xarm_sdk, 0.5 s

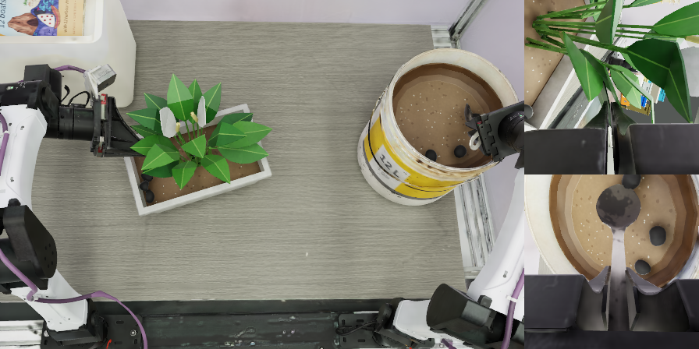R 338 -410 309, 55 -17 -82, -80 -38 -46, 15. L 327 184 228, 8 -93 -37, -4 -37 93, 0. Camera 3 0 1054, 31 -4 -95, -1 -100 4
right.set_servo_cartesian([337.9, -410.4, 309.1, -150.4, -20.4, -75.5])
right.set_gripper_position(144)
left.set_servo_cartesian([326.5, 183.9, 228.0, 111.6, -4.0, 3.5])
left.set_gripper_position(0)

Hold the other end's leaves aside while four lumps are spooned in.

right.set_servo_cartesian([342.4, -424.3, 299.7, -152.3, -20.3, -74.5])
right.set_gripper_position(0)
left.set_servo_cartesian([326.7, 184.1, 227.8, 111.6, -4.1, 3.5])
